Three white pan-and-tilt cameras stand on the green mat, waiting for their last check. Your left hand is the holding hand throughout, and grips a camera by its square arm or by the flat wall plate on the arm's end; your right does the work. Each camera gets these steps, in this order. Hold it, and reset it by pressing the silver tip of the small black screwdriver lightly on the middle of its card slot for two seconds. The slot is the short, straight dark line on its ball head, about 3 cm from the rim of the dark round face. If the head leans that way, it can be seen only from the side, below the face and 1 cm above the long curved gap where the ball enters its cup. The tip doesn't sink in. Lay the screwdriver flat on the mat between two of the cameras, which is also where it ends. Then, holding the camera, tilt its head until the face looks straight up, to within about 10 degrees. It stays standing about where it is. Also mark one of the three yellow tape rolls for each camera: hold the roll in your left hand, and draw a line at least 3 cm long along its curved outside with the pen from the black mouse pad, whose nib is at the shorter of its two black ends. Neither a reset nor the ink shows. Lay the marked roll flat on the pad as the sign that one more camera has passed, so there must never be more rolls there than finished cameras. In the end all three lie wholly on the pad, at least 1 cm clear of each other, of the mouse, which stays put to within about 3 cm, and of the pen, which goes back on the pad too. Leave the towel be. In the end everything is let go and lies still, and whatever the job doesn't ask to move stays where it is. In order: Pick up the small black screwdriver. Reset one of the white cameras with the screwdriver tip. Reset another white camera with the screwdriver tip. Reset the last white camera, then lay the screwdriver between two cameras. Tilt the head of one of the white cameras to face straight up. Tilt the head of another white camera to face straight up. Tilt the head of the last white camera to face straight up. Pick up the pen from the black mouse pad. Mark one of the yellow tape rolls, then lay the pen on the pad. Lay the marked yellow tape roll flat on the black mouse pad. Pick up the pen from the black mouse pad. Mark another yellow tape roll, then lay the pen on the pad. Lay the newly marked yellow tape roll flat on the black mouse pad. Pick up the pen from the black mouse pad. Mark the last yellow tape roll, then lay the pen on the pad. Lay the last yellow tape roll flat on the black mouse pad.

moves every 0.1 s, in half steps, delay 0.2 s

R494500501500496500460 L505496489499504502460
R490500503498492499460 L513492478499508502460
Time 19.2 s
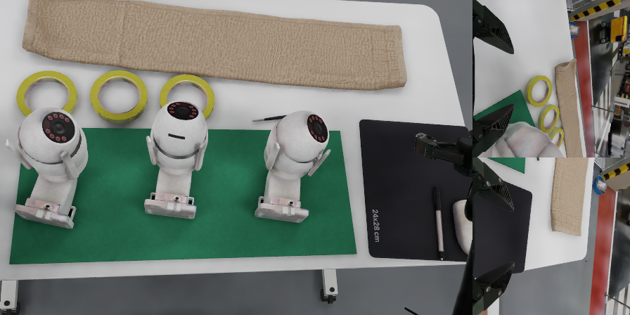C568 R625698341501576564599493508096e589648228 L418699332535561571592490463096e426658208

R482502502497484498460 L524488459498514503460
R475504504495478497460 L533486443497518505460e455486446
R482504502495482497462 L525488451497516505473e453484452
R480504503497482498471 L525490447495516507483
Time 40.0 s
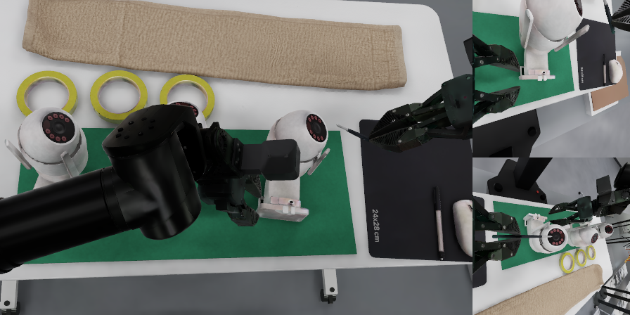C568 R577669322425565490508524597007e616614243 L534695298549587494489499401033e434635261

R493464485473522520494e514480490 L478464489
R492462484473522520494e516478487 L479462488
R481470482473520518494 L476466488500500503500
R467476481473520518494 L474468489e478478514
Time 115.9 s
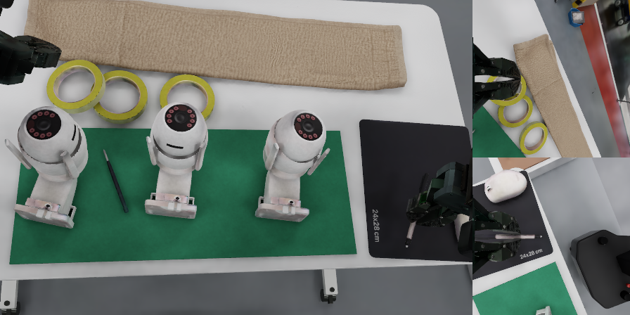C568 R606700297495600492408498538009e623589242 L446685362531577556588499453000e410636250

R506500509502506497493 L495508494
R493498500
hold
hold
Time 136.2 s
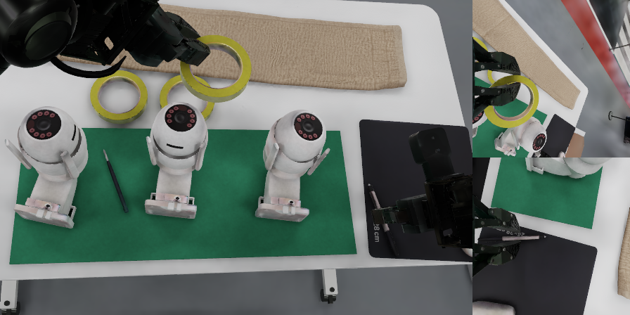C568 R596707301494597522597500523017e627594230 L507657352552576539560500420016e421613272

R459412544510492503517
R441410552510490503513
R432410558512488504505
R424410562513486506500
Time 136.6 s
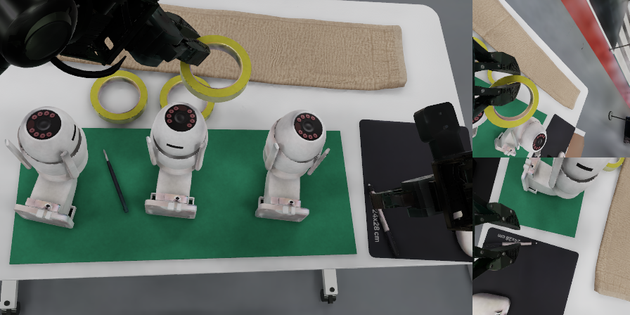C568 R589691307492596525596501528033e627591231 L507657352552576539560500420016e421613272

R428412560511486505500
R427410561512488504500
R427410561512488504500
R426414560511486505500
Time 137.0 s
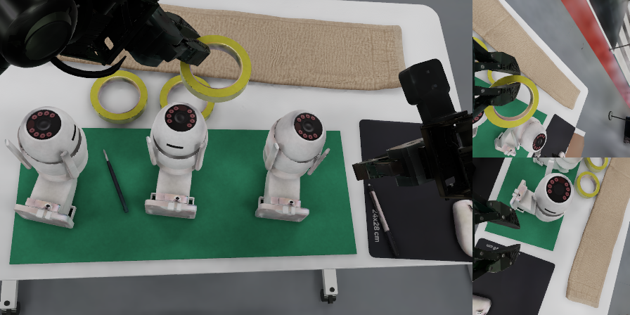C568 R573673317486594530592501538034e623592240 L507657352552576539560500420016e421613272

R423416561511486505500e468512559
R429432552511488505500e469512554
R430450546510490507500
R440460541509492504500
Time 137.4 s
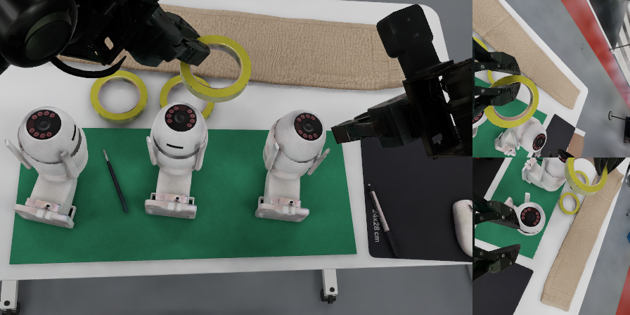C568 R559660327480592534588502547034e618593250 L507657352552576539560500420016e421613272

R435464540509490504500
R433472539508488503500
R433476539508490503500
R457482526505494503500e483488524
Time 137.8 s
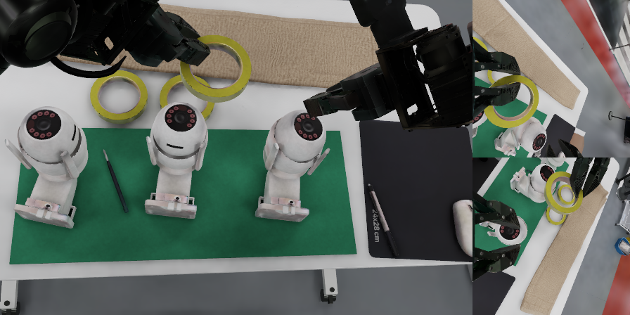C568 R548655333476590536585501552034e613594257 L507657352552576539560500420016e421613272

R459484527506494502500e481486523
R450480536507494500500
R432478538507492505500
R457482526505494503500
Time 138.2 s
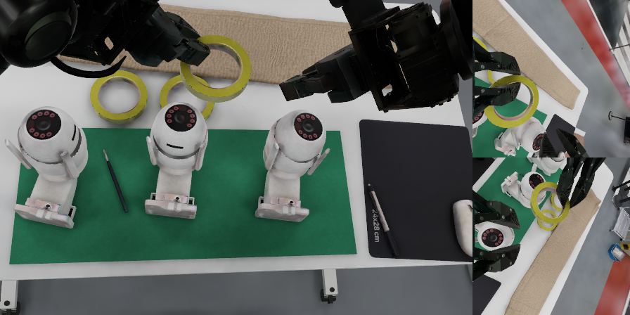C568 R538653338473589538582501557034e608593263 L507657352552576539560500420016e421613272

R458486529504496501500
R450486536504496501500
R443486536503496502500e461482534
R456498530e471484524
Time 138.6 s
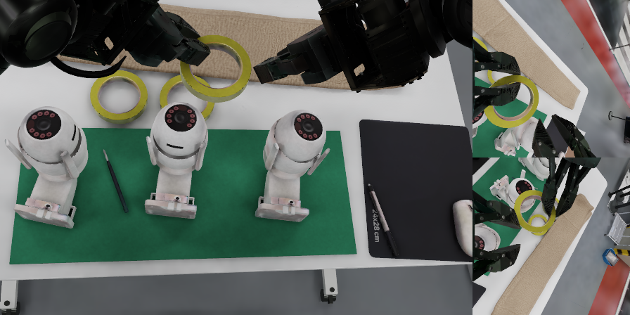C568 R528651344470587539580500560034e602593270 L507657352552576539560500420016e421613272

R470506528
R476510520
R484502516
R490506510
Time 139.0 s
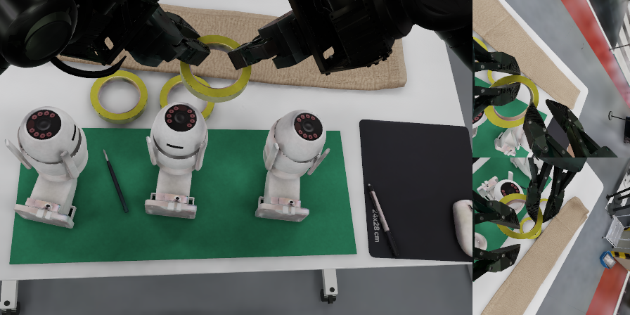C568 R521652348470587539580501560034e596592274 L507657352552576539560500420016e421613272

R496510509
R497514505
R497512505
R497510505
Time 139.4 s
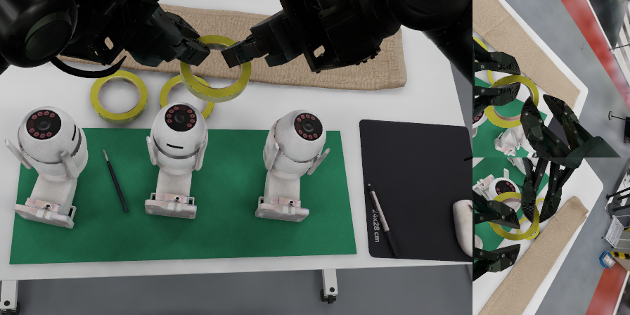C568 R520655349470587539580500560034e594593275 L507657352552576539560500420016e421613272

R497508505
R499510504e503494500
R498504503502500501466e503494500
R502496504503500500466
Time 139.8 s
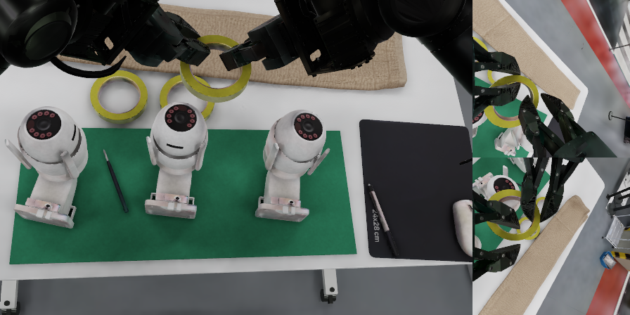C568 R519658349469587539580501561034e594594275 L507657352552576539560500420016e421613272

R500492507503500500475
R497492505502500501485
R497492505502500501485
R498492503502500501485
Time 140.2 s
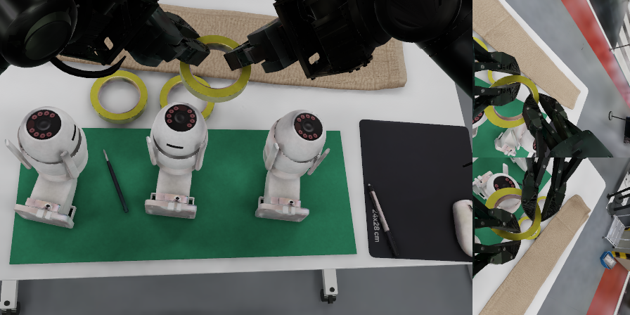C568 R520658350470587540580500561016e595593275 L507656352552576540560500420016e421613272

R498492503
R498494503
R498494503
R498496503
R499496502
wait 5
L501504498499500502518
L501504498499500502518
L501502498500500500516
R505510496 L499498502500500500507
R505510496 L498496503
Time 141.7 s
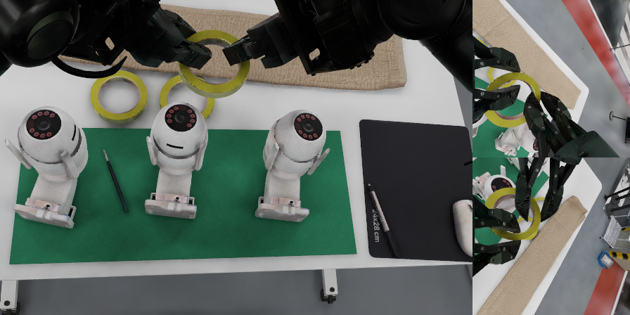C568 R519656351469586540580501561016e595593275 L507657351551576539560500420031e421613272

R505510496 L498496503
R504508498
R503504500
hold
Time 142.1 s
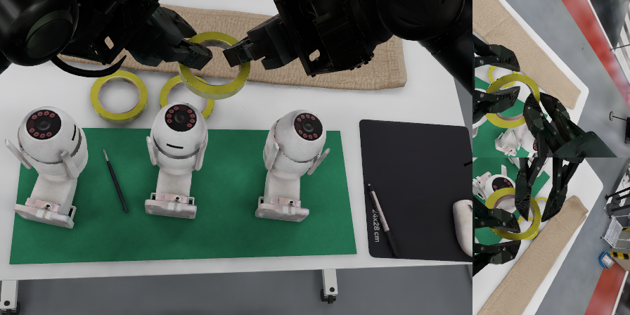C568 R519657350469586540580500561016e595593275 L507657352551576539560500420033e421613272

hold
L498486499
L495474497
R503500500 L490466500
R506500499 L482470505
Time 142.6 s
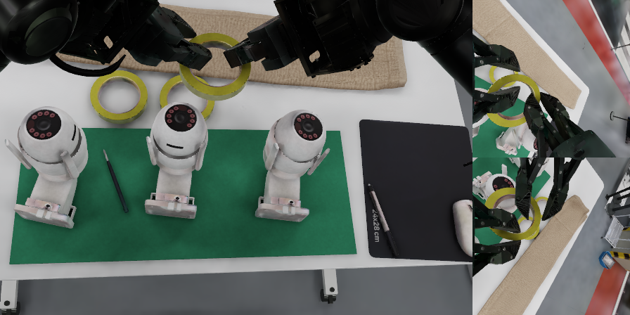C568 R520657350469586540580500561016e595593274 L506655351551577538560500420033e421612273

R528500498500502500490 L475492507500496500500e476478500
R547500496500504500490 L477510508499494502500e477482498
R567498496500506500490 L474524509498494503500
R571496496500506500490 L481520506
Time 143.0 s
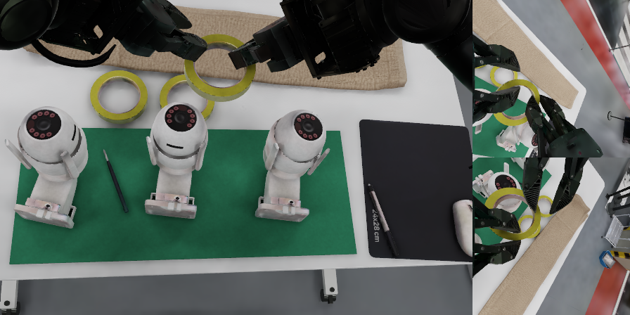C568 R525657350470587540580500559016e598593272 L503652352551577539562500421033e418609273

R571498496500508500490 L484516506499498502500
R569498495502508501490 L482522505498496503500
R572498495500506503490 L483524507
R576496497500506500490 L480528508498494503500e487492498
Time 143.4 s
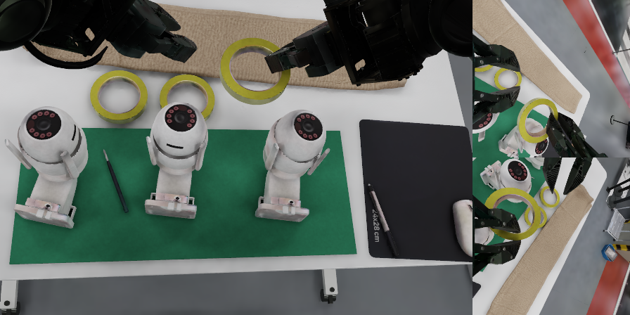C568 R539657349472587542583500556016e605592267 L500655353549578540563500423033e417609272

R548496497 L485522504e488488499
R547496496502504501490 L481520506498496503500
R559494496500506503490 L480524508
R580496498500508500490 L477528508498494503500
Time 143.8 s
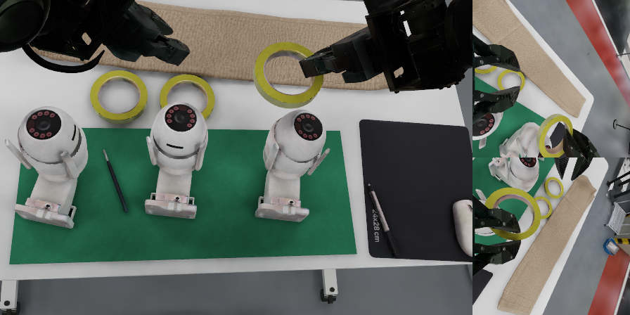C568 R552657348474587542585500553016e612591260 L497660355547579540566500424033e415608272

R548496497 L485522504
R548500497502506501490 L487520501497496500500
R557502496502506501490 L482524505497496500500
R578504497500508500490 L475530507496494502500
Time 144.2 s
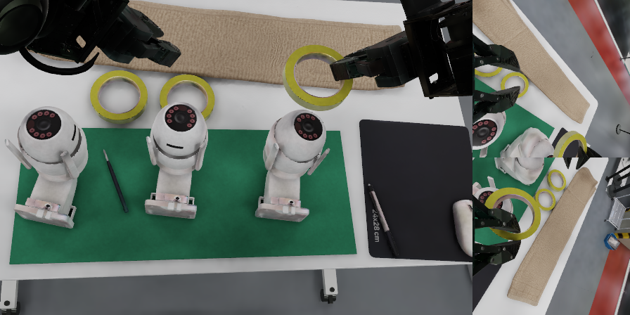C568 R562657347475586543587500550016e616590255 L494663356545580540567500426033e415609272

R546500498 L483520503
R547508499500506500490 L484520501
R556518498500506500490 L479524505499496502500
R576524497500510500490 L475532504498494503500
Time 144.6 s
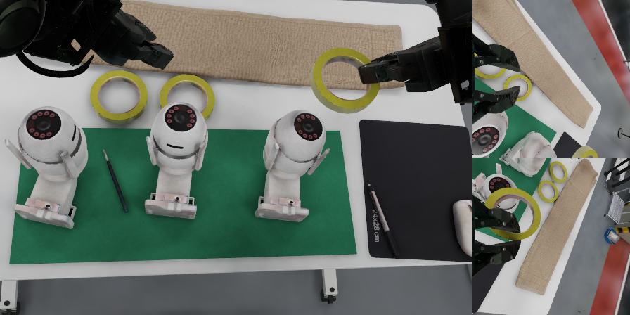C568 R573658347476586545588500547016e619589250 L491667357543581540569499428033e414610271

R546516498500506500490 L485520504
R546520498500506500490 L483522503498498503500
R553524501499508502490 L477524505498496503500
R574534499498510499490 L474528506
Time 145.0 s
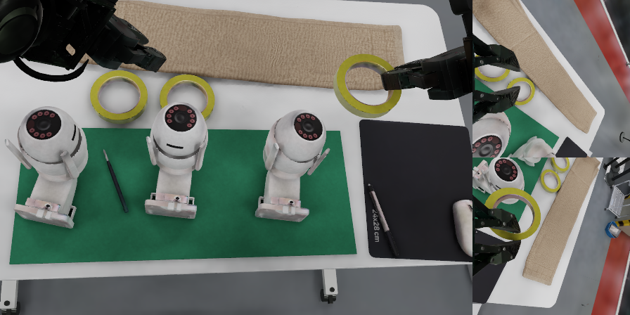C568 R586662347479586546591500542016e622589245 L487672358540582540571499430033e414611270

R544522500500506500490 L483520503
R544524497500506500490 L482524502499496502500
R554526499499508502490 L480526503497496500500
R573534498498510499490 L472532505496496502500
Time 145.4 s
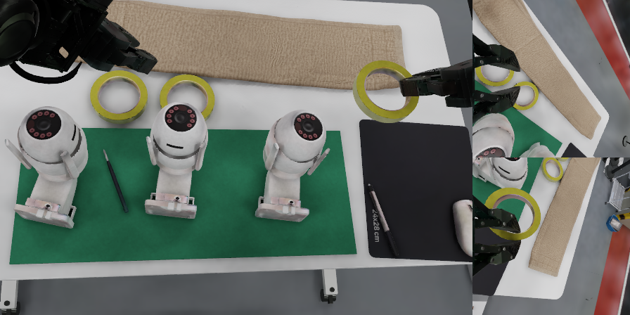C568 R594666348481586547592500538016e623590243 L484676358539583540572499431033e413611270

R547522499500506500490e503514492 L480522503
R542526496500504500490e501514491 L483522503499496502500
R551530497499504502490 L479526505
R566538493497506500490 L472532505498496503500
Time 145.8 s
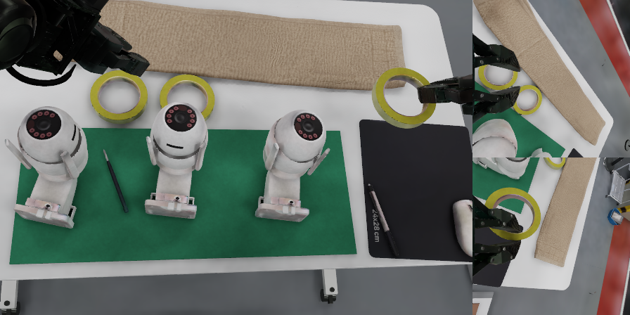C568 R605672348483586548594500534016e623591241 L480680359538583540574499432033e413612269

R543524494 L480522501
R540528492 L484520501
R549534490 L482524505499498502500
R566546483 L472532505498494503500
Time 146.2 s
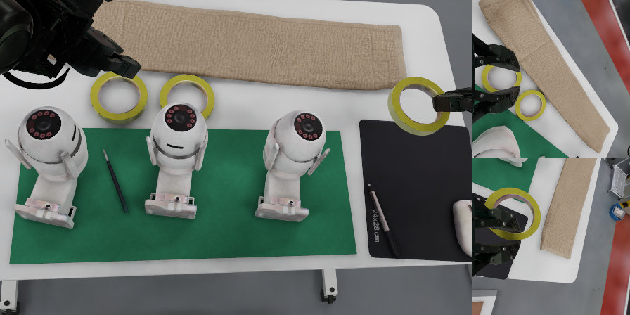C568 R615677347484586548595500532016e624593240 L477684360537584540575499433033e413613269

R542530488500502500490 L484522501
R541528490 L487520501
R547534489 L482524505499498502500
R564546482 L473530503
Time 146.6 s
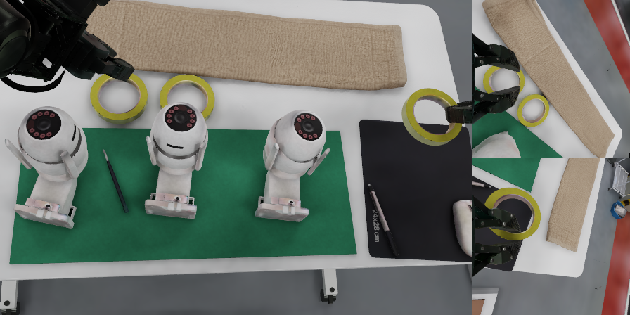C568 R625684345484586548595500532016e624594239 L473688361535585540576500435033e413614268

R538532488 L484520501
R537532489498502499490 L486518500499496502500
R543538491 L483520503
R558548484 L482524505497496500500
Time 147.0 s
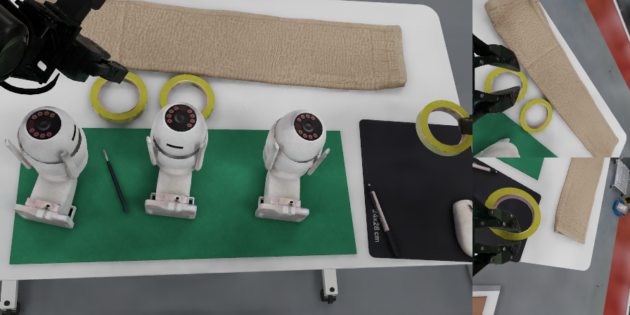C568 R634690343484586548595500531016e623597240 L470692362533585540577500437033e413615268

R548552487 L480524503
R533550491 L483522503499498502500
R523546492 L484520501
R515530493 L491516499
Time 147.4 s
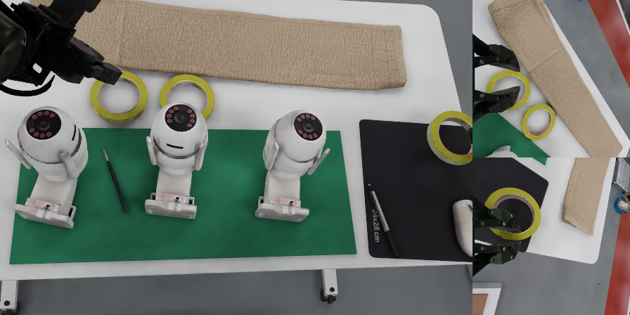C568 R645701341485586548595500530016e620602244 L466697363532586540579500438033e413616268

R508526496 L496510499499498502500
R501524498 L494508501
R500526497 L494506501
R498520499 L494506501
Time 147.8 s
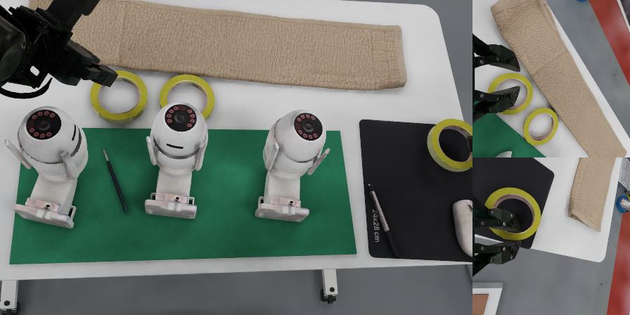C568 R647706340485586548595500530016e617606246 L465699363531586540579500439033e413616268

R500518500 L496506499
R500512500 L496506499
R498512499 L496508499
R498514499 L493510500
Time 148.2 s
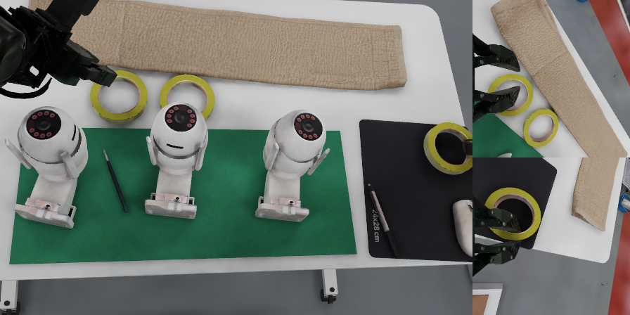C568 R647709340485587548595500530016e616608248 L464699363531586540579500439033e414616268

R497514498 L493512500497498500500
R498510499 L494508498
hold
hold
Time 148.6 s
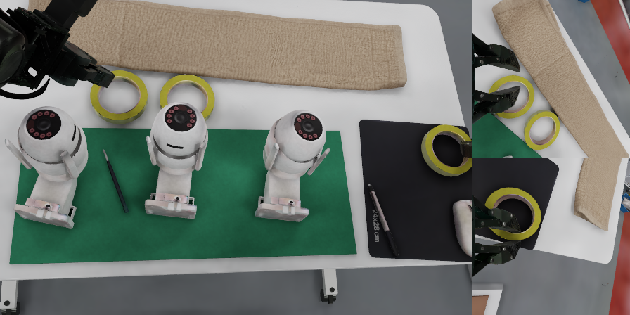C568 R647711340485587548595500530016e615609249 L463701363530587539580500440033e414616268

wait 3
R500500500
R503500500
hold
R502498501500500500514
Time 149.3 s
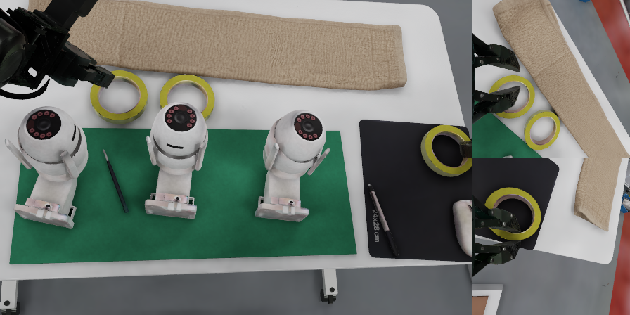C568 R647711340485587548595500530016e614610249 L463701363530587539580499440033e414616268

R502498501500500500513
R502486501500500500511
R500474503
R502456501503502500500
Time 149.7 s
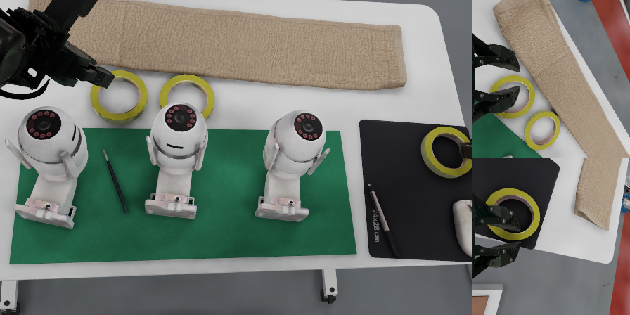C568 R647711340485587547595500531027e615609248 L463701363530587539580499440033e414616268

R499444502
R486448492506506502495
R469460488509508504495
R454484465505504503500
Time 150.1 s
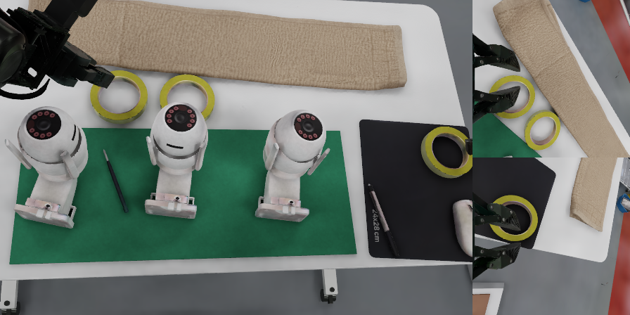C568 R646701340486585550596499528027e620603242 L463701363530587539580499440033e414616268

R446498455504504501500
R447502457
R449502454
R446502455502500501500
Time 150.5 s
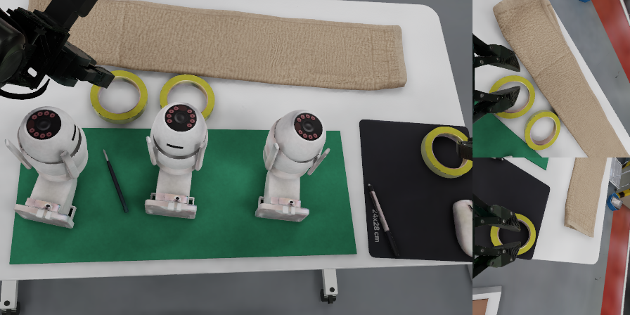C568 R636700334487583554597500525023e626596232 L463701363530587539580499440033e414616268

R441504451
R462506461
R459502464
R452502461
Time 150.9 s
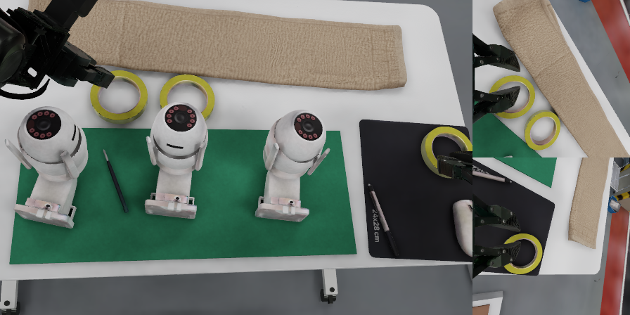C568 R625700326486583555597500525023e628591225 L463701363530587539580499440033e414616268

R440504450
R459504464499502502500
R461506465
R451506458
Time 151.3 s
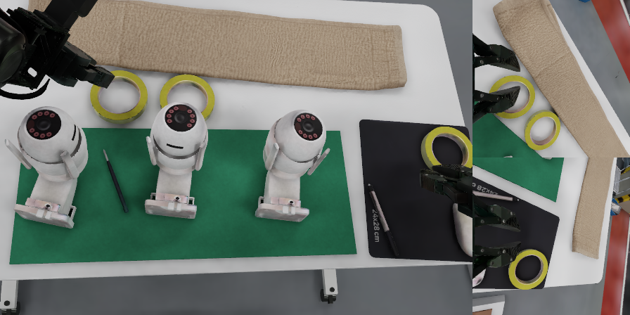C568 R616700319486582555597500524023e629587221 L463701363530587539580499440033e414616268

R441510448
R461506462
R469508468
R471508472502502501500
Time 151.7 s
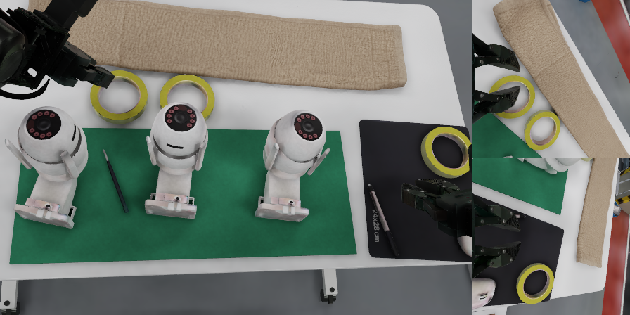C568 R606701311486582555597500524023e630585218 L463701363530587539580499440033e414616268

R468512470
R475510473
R481506479
R488504486
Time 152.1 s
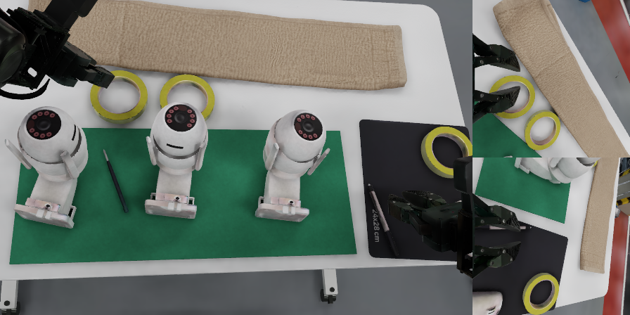C568 R600702307486582556597500523023e630584217 L463701363530587539580499440033e414616268

R492504487
R491504489
R489506487
R489506487
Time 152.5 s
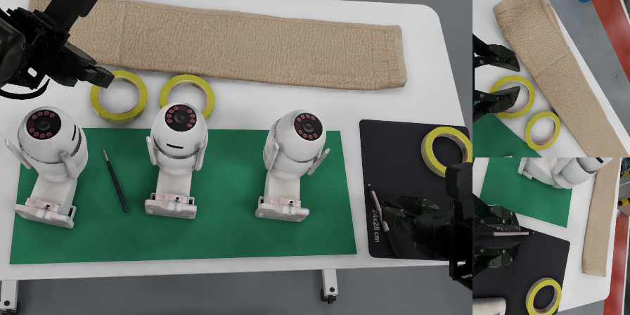C568 R598703305486582556597501523023e630584217 L463701363530587539580499440033e414616268

R489504487
R493504490
R498502496
hold
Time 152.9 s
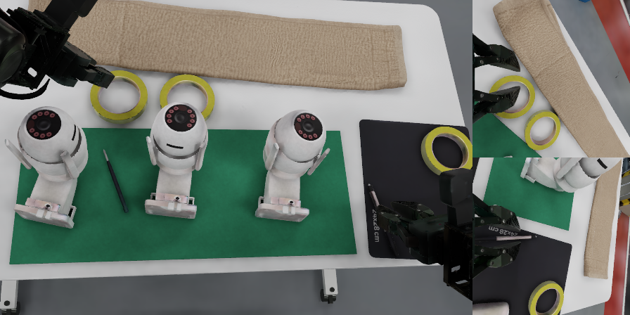C568 R596704303486582556597501523023e630584217 L463701363530587539580499440033e414616268

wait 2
L500504500
L500508500
L499514502
L501518498
L502518497
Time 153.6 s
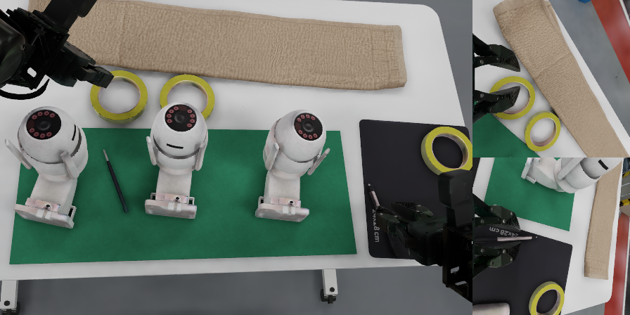C568 R596704303486582556597501523023e630584216 L463702364530587540580500440033e414616268

L504512498
R502502501 L503512500
R500504503 L503514500
R500506503 L502516497
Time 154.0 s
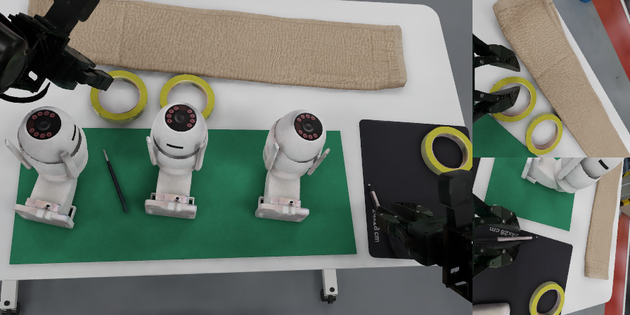C568 R596704303486582556597500523023e630584217 L462704364530587540580500440033e415617268

R499510504500498500500 L502516497
R501512506 L504516498
R501512506 L504516498
R499514504500498500500 L505516496
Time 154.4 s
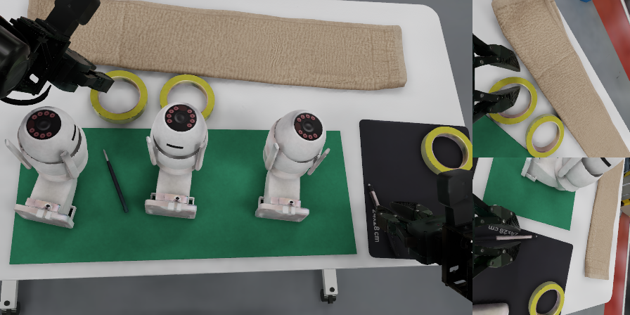C568 R597705304486582556597500524023e630585217 L462707364530587540580500440033e416618268

R499516504 L504516498
R498514503 L502514497
R499514502 L504510498
R500514500 L504510498
